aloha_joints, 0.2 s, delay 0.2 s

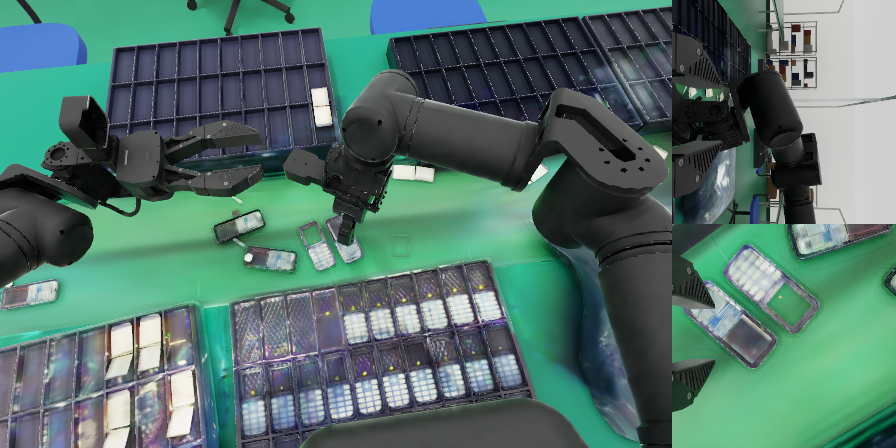R joints -86 -15 91 -72 -105 82 -19, 445 -41 56, -1 0 -100, 84 -54 -1, 48. L joints 69 123 41 -92 99 -35 -62, 458 108 345, 0 -100 0, -100 0 -1, 51. Camera 155 36 782, 39 -5 -92, -14 -99 0
[1.202, 2.143, 0.710, -1.613, 1.730, -0.613, -1.079, 0.47, -1.494, -0.261, 1.587, -1.260, -1.828, 1.436, -0.327, 0.45]

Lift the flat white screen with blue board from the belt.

[1.202, 2.143, 0.710, -1.613, 1.730, -0.613, -1.079, 0.48, -1.673, -0.296, 1.815, -1.491, -1.384, 1.293, 0.283, 0.46]
